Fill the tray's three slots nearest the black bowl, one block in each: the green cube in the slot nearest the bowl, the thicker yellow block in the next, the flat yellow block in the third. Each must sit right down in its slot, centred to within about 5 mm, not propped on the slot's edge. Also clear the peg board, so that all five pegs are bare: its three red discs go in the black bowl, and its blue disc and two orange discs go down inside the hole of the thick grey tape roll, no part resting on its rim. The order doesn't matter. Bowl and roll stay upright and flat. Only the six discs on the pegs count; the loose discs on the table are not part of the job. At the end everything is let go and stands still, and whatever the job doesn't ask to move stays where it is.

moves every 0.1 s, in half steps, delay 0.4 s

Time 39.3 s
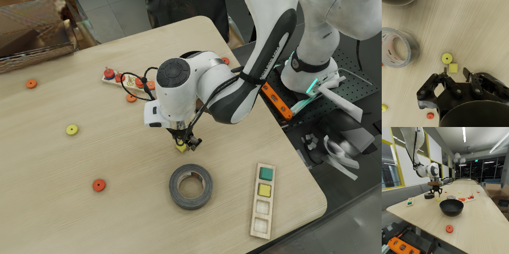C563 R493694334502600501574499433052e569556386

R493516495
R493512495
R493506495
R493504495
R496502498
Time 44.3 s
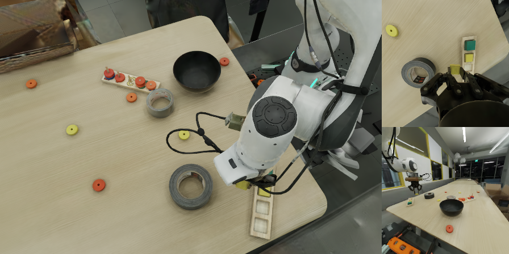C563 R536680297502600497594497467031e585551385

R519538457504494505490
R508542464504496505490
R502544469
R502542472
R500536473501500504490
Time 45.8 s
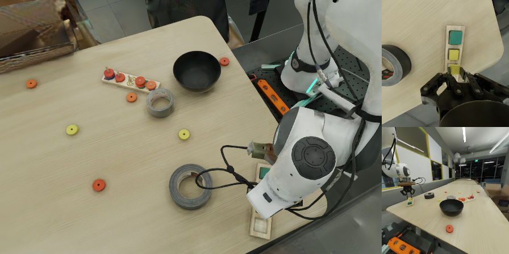C563 R552691286502600499598497480031e583555376

R491510487
R492510488
R492508491
R493506495
R496502498
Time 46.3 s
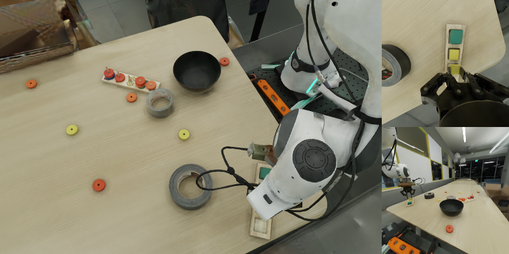C563 R552692286501600499598499480031e583555375

hold
R500496503
R503496503
R503496503
R503496503
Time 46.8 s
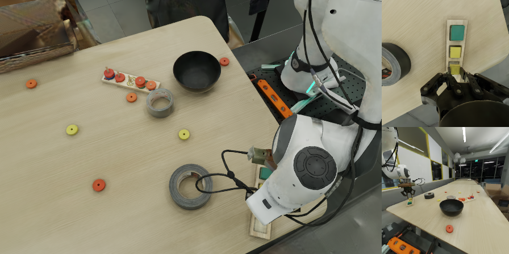C563 R551694284500600500598500478031e582557373

R501496504
R501496504
R501496504
R501496504
R502500506
R502502506
R502504506
R502504506
R502504506
R502504506
R502504506
R502504506
R502502506
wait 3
R499502498
R499508498
R499512498
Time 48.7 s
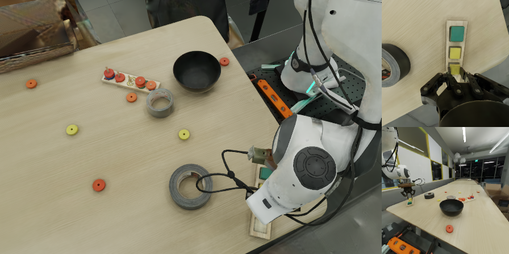C563 R551694285500600501598500478031e582557373

R499516498
R497514497
R497512497
R498512494
R498510494
R496510493
R496510493
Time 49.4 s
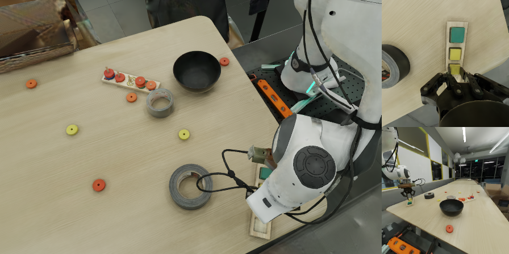C563 R551695285500600501598500479031e582557373

R498510494
R498508494
R499504496
R499500496
R498498494
R498498494
R499498496
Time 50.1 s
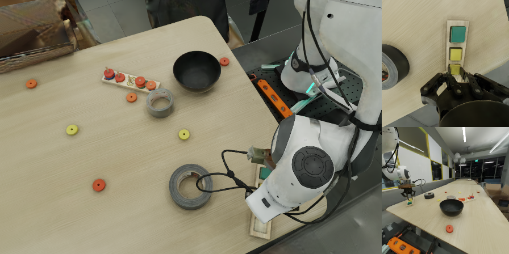C563 R551697285500600500598500479031e582557372

hold
hold
hold
hold
R501500502502500499522
R501500502502500499522
